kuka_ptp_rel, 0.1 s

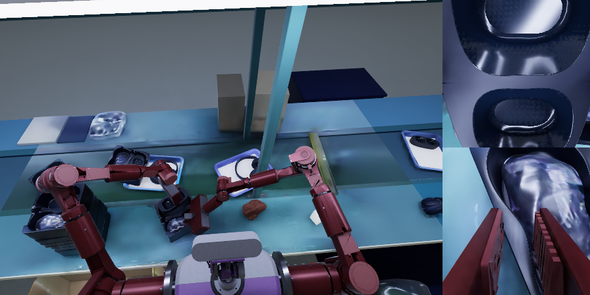R joints 11 99 -25 -84 112 27 -11, 332 170 107, -4 62 -78, 100 5 0, 16. L joints -47 71 54 -112 -130 49 1, 463 237 133, 1 -1 -100, -83 -56 0, 82. Camera -128 17 1215, 65 -4 -76, -7 -100 -1

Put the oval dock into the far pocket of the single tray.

R: PTP_REL {A1 0.22, A2 -0.26, A3 0.24, A4 -0.21, A5 0.14, A6 0.07, A7 0.04}
R: GRIP(59.5)
L: PTP_REL {A1 -0.73, A2 0.86, A3 0.82, A4 -0.01, A5 -1.03, A6 -0.54, A7 -3.23}
L: GRIP(40.6)
